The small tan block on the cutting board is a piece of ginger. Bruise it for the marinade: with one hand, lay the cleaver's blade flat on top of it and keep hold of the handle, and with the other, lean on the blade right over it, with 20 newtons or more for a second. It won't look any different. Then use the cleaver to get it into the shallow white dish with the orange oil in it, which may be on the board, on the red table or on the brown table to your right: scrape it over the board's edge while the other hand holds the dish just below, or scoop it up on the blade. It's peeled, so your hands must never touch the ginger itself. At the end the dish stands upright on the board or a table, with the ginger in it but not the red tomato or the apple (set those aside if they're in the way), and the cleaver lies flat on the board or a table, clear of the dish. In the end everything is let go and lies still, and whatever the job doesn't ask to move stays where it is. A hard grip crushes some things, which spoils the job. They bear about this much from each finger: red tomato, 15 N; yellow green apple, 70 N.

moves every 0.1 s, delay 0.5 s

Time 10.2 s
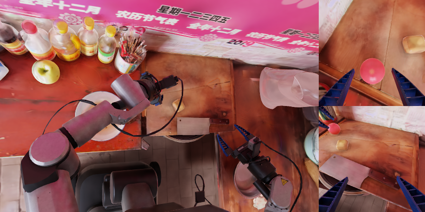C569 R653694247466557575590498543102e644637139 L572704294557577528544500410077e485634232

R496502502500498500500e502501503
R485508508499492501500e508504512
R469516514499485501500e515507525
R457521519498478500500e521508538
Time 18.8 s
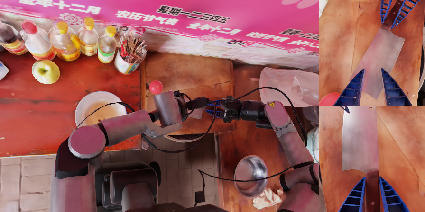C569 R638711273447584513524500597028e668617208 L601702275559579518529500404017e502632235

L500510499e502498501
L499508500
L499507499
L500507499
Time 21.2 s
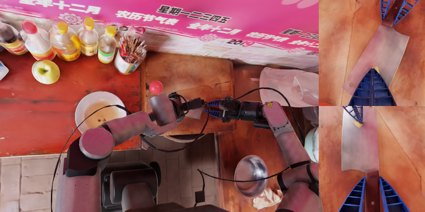C569 R638712274447584513524499597028e667618208 L603711275561577519529500404000e506633234

L491513495498500503500
L491513495498499503500
L491513495499499503500
L491513495499500503500
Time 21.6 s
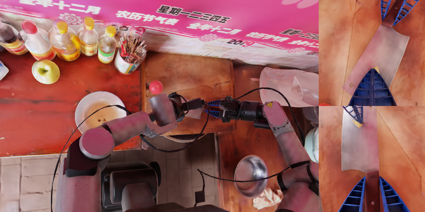C569 R638712274447584513524499597028e667618208 L603711276561577519529500404000e506633234

L490513495498500503500
L490513495498500503500
L490513495498500503500
L490513495498500503500
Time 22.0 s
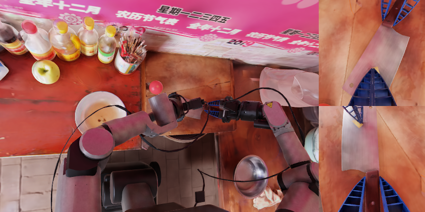C569 R638712274447584513524499597028e667618208 L603711276561577519530500404000e506633234

L490513495498499503500
L490514495498499503500
L490514495499500504500
L490514495499500504500
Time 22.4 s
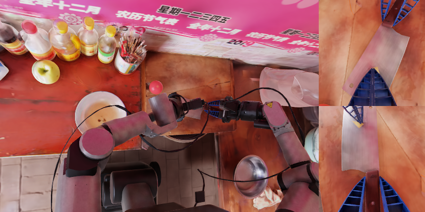C569 R638712273447584513524500597028e667618208 L603711276562576519529500404000e506633234

L490514495499500504500
L490514494498500504500
L490514494498500503500
L490514494498500503500
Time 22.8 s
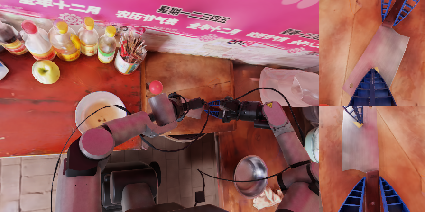C569 R638712273447584513524500597028e667618208 L603711276562576519529500404000e506633234

L490514494498500503500
L490514494498500504500
L490514494498500504500
L490514495498499504500
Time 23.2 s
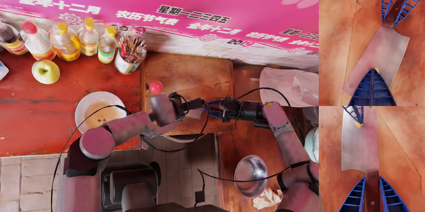C569 R638712273447584513524500597028e667618208 L603711276562576519529500404000e506633234

L492510496498499503500
L493506497499500504500
L495501498499500504500
L498497499
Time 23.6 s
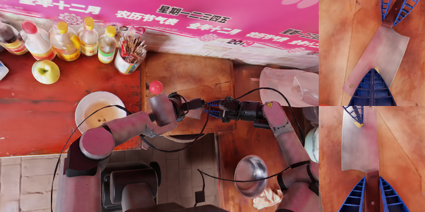C569 R638712273447584513524500597028e667618208 L603711276562576519529500404000e506633234

L499493499499501501524
L499489500500501500524
L496489501500500500518
L495489500
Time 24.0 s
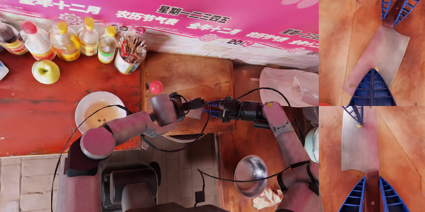C569 R638712273447584513524500597028e667618208 L603711275560578519530500405000e506632234

L495489499e491489506
L495488500e491489506
L494489500
L494489499
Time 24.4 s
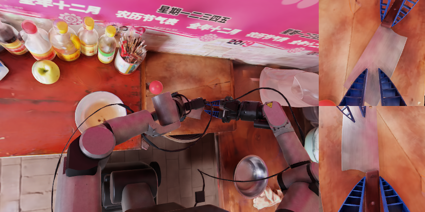C569 R638712273447584513524500597028e667618208 L602707275559579517529499404023e505630236

L496493500
L498497501
hold
hold
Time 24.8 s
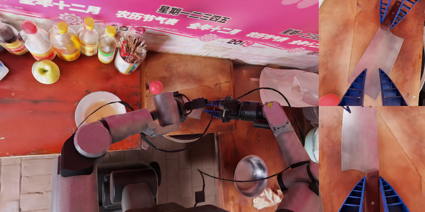C569 R638712273447584513524500597028e667618208 L601703274559579517529499404024e502627238

L500500498500499499500e498502499
L502499493497498498500e497506497
L506499485493497495500e495512494
L509496480489495492500e493518490
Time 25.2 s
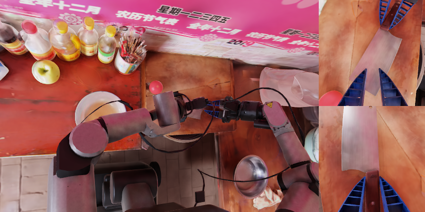C569 R638712273447584513524500597028e667618208 L600701274559579517529499404024e500627238

L510494475486493489500e491523486
L510489475483490487500e489527482
L507486477481489486500e488531477
L502482483480487485500e486533472
L496479488479484484500e485534467
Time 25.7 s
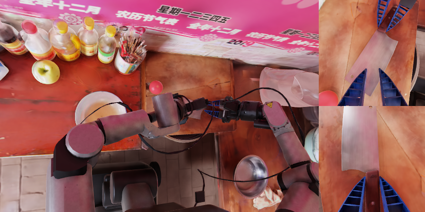C569 R638712273447584513524500597028e667618208 L602700270563576514533490406024e498631235

L487478495479482484500e484534462
L475481502480480484500e484533456
L462485509480478485500e484531451
L449493513481477487500e484527447
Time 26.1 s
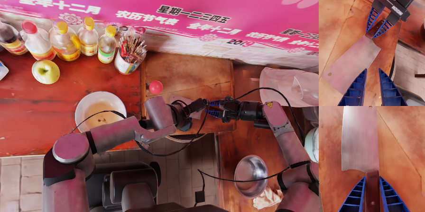C569 R638712273447584513524500597028e667618208 L604694261575566506542460419024e494642227

L437499514482475489500e485523444
L427507510482474491500e487518440
L418515505483474493500e488513438
L412521498484474496500e490508438
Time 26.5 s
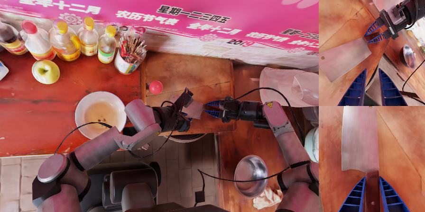C569 R638712273447584513524500597028e667618208 L596685261585551510548430448024e487654211

L409523489484475499500e492502439
L408525480485476501500e494497440
L411525472486477503500e496493443
L417523466487479505500e498490447
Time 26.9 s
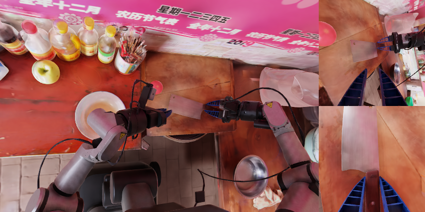C569 R638712273447584513524500597028e667618208 L568686267585545529550415485024e481662189

L425519463488482506500e499487453
L434515462489484506500e500486459
L444511463491487506500e501486464
L456508468493490505500e501487472
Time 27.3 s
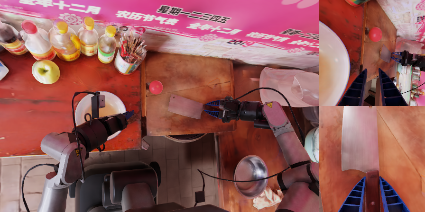C569 R638712273447584513524500597028e667618208 L532696261572553545550416521024e478662166

L469505475494492504500e501490480
L482503485496495502500e501494488
L493502493e500497495
L499501498
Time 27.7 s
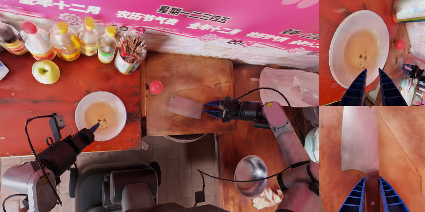C569 R638712273447584513524500597028e667618208 L505702248555566551549425543024e477657150

hold
hold
hold
R500495501 L500505501
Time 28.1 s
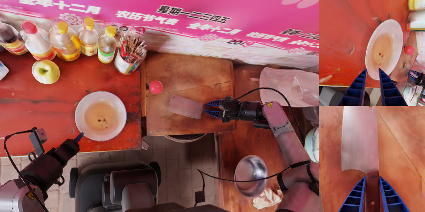C569 R638712273447584513524500597028e667618208 L496703241549570551548429551024e478654143

R500490502 L501510502
R500490508 L501513502e489495500
R500493513501501500490 L502513503e487495499
R499497516 L503513501
R498499515501502500490 L505511504
R497498515 L506510507
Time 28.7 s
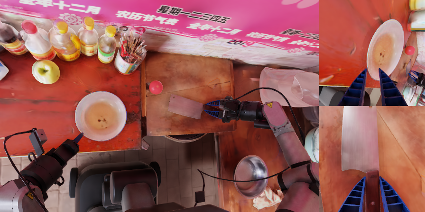C569 R638711273447584513524500597028e667618209 L496705241549571551549429551024e477654143

R498498515501502500490 L506510507
R498498515 L506508506500501500490
R498498515501501500490 L505506505500500500490e496500504
R498498516501501500490 L504505504500500500494e495499502
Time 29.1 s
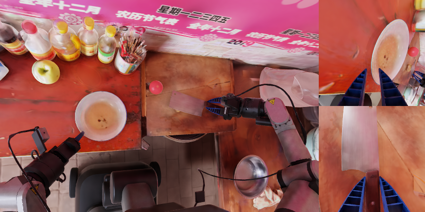C569 R639710278448584514525499597028e665618211 L497710243549571551548429551024e475654144

R498498515501502500490 L503506503
R498498515 L502504502500500500485
R498498515501502500490 L501501501500500500485
R498498516 L500501499500500501495
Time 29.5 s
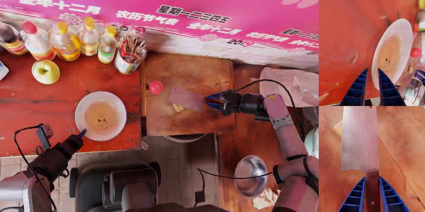C569 R639710284449584516528498596028e662619215 L499713246549570551548429551015e475655146

R498498516502501500490 L499502499
R498497516502501500490 L499502498
R498498515501502499490 L499502498
R498498510 L499502498e495498499
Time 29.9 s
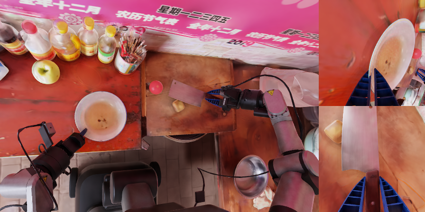C569 R639710289450584518530497595028e659620219 L500714247549570551548429551004e475655147

R498494504506499497490 L499497498e494497499
R500491500511497494490 L499491498
R500490495512495493490 L500486499
R499491495512496493490 L501482503
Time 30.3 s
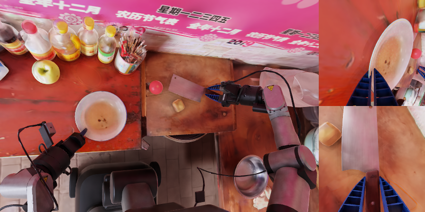C569 R639710294451585520532496595028e657620222 L500713247549570552549429551004e474655147

R499490496513496493490 L500482503
R499491495512496493490 L500483502
R499492495512496493490 L501483502
R499491496512496493490 L501482502
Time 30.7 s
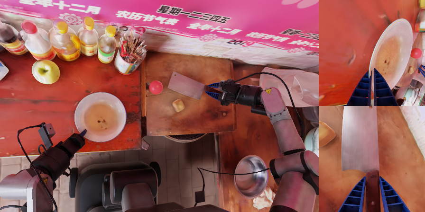C569 R639708296457585529529482594028e662618216 L500711245549571551549430552004e473654146

R499494496507498496490 L501487502
R499498498 L501493502
L501497501
R501498502 L501497502
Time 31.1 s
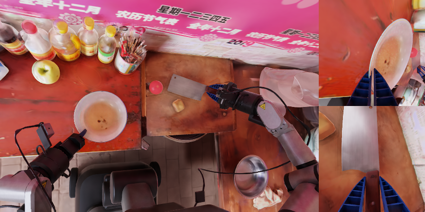C569 R638704295465583543521462590028e669612207 L500706246548571551549430552004e472653146

R500498501 L501497502
R500498501 L501497502
R500498501 L501498502
R500498501
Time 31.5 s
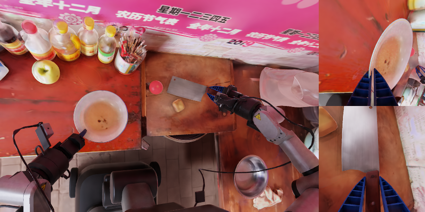C569 R638703294467582547518457588028e672610204 L500704246548571551549430552004e471653146

hold
hold
hold
hold
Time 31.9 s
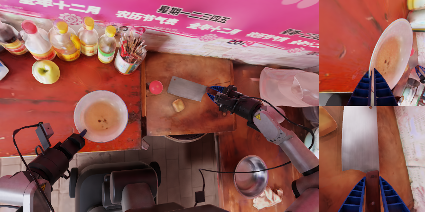C569 R638703294467582547518456588028e672609204 L500703246549571551549430551004e471653146

L504500500500501499497e500500501
L514502501499503499497e500502504
L528506501499505498497e501504508
L542508500499508498497e502506511
L553510497498511497497e503508515
L563509495498514497497e503510519
L569508491498515498497e504510521
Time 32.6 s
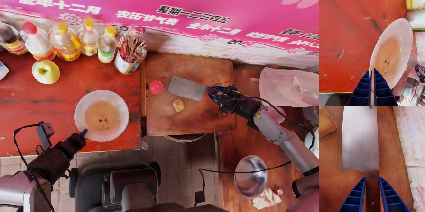C569 R638703294467582547518456588028e672609204 L502703246550571550549429550004e471654147

L573506485499517498497e505509522
L574505479500518499497e505509522
L572505473501518500497e506508522
L568503467501519500497e506507522
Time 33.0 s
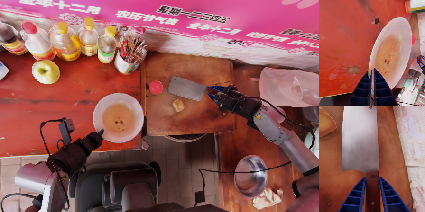C569 R638703294467582547518456588028e672609204 L522707245559570541554429544003e472656153

L561503463501519501497e506506521
L553503463502518502497e505505520
L545503462503516502497e505504518
L536503465503514501497e504503515
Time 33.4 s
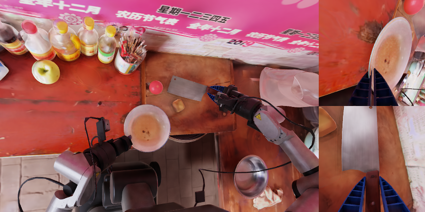C569 R638703294467582547518456588028e672609204 L551709236567569525563428530003e474660161

L527503469502512501497e503502512
L517504477502509502497e503502510
L510502487501505501497e502501506
L504501495e501501502
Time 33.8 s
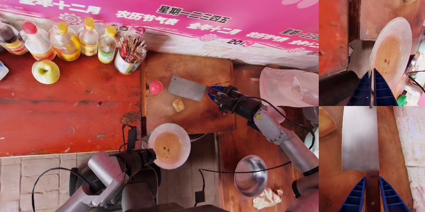C569 R638703294467582547518456588028e672609204 L572710221570571510570429512003e476662169

hold
hold
hold
hold
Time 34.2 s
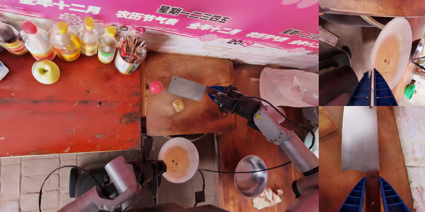C569 R638703294467582547518456588028e672609204 L579711211570571502571430501003e477662173

R499502495 L501505500
R498503490 L501510501501500500497
R497506484 L500513500e508502489
R497507483499499500490 L500513500e509502487
R497506483499496500490 L500513501500499500497
R498505483499494500490 L500513501
R498503484499494500490 L500513500501500500497
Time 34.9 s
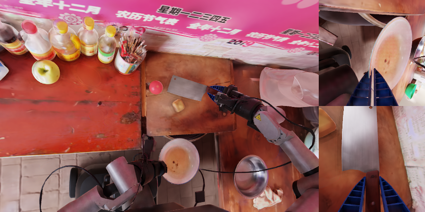C569 R638703293467581548518455588028e672609203 L580713211570571503571430500003e477662172

R498502485499494500490 L500513500
R498502484499494500490 L500510500
R498501484499495500490 L500508501
R497502484499495500490 L501506502
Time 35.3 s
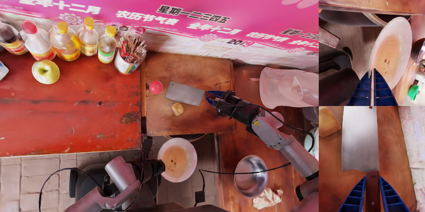C569 R636704287464581546514456589028e673607201 L580718212570571504571430499003e479663170

R496502484499494500490 L501505502
R496502484499494500490 L501502501
R497501484499494500490
R497501484500495500490
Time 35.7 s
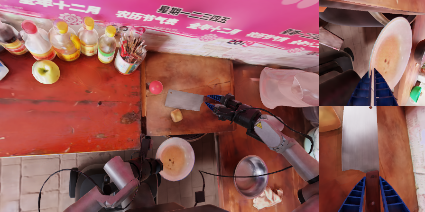C569 R635704282461581543506456590028e674607199 L579723212570571504571430499003e480663170

R496502484500495500490
R496502483499494500490
R496502484499494500490
R496501485499495500490
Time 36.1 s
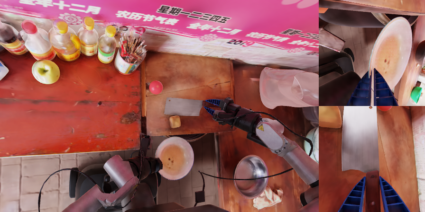C569 R633704277457582539498456590028e675605196 L580724212570571504571430499003e480663170

R495501484499495501490
R495501483499495501490
R496502483499495500490
R496503484499494500490
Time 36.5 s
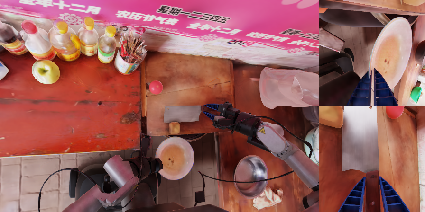C569 R631704271455581536491456589028e676604194 L580724212570571504571430499003e480663171

R496503484499494500490
R495504485499495500490 Le496499504
R494504484499496500490 Le496499504
R495504485499495500490
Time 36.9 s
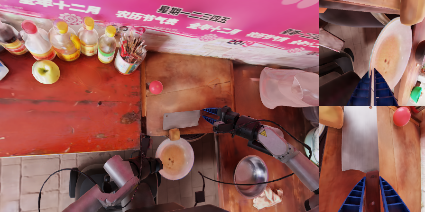C569 R629704266452581532484456588028e676604192 L580724212570571504571430499003e480663171

R496505484499495500490
R495506485499496501490
R494507485499496501490
R494506485499495501490
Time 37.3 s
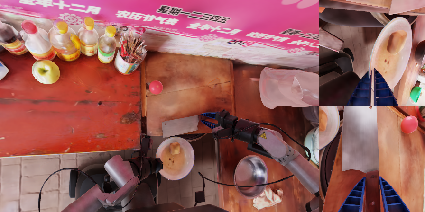C569 R627705261450582529478456587028e677603191 L580724212570571504571430499003e480663171

R494505484499495501490
R495503487
R497502490
R500497498494503500490 L500494500
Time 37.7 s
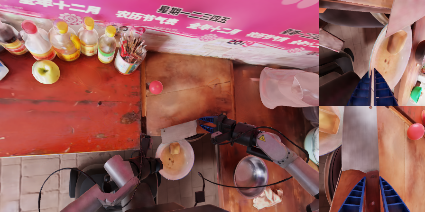C569 R626707256448582525472456585028e677603189 L580724212570571504571430499003e479663172

R503493504489507500490 L500488500
R504489510488508500490 L500486500
R504490509488508500490 L499486500
R503490509488508500490 L499486500
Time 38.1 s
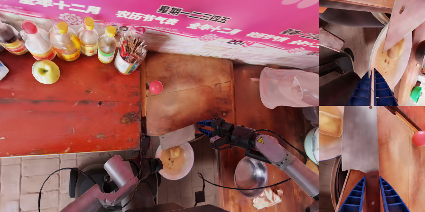C569 R624708252446581523469456584028e677603189 L580724212570571504571430499003e479663172

R503490509487508500490 L500486501
R502490509487508501490 L500486500
R502490510488509501490 L499486501e505501492
R502491509488509501490 L499485501e506501491
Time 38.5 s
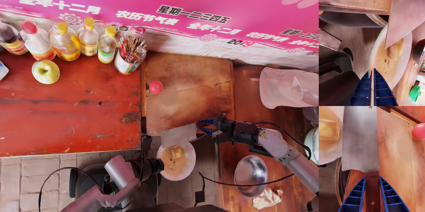C569 R625704254448584514479471594028e676602193 L580719212570571504571430499003e479663172

R501491509487508501490 L501485500
R499494506492505501490 L501491500
R498498503 L501497500
R499501497
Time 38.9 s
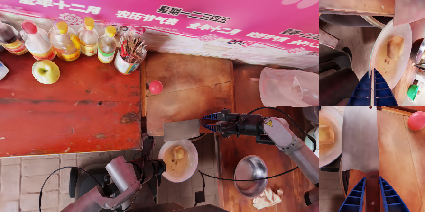C569 R627700257449586505492489599028e675603199 L579713212570571504572430498003e479663171

R499502497
R499501497
R499501497
R499501498
